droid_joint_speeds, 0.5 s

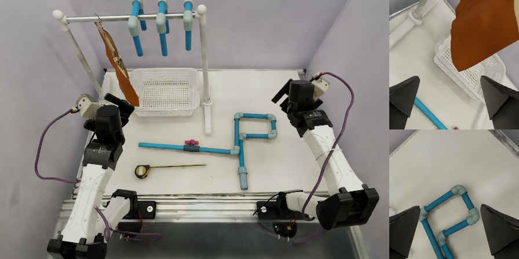R joints 8 69 67 -33 28 36, 356 -317 260, 77 -36 -52, -55 -80 -26, 86. L joints -7 46 52 -28 -30 -48, 293 332 295, 86 39 -33, 51 -65 57, 86. Camera -164 49 967, 49 0 -87, 0 -100 0

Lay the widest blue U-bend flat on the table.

[0.37, -0.20, -0.25, 0.07, -0.09, -0.22, 0.00, 0.35, 0.00, 0.21, 0.11, 0.72, 0.53, 0.01]
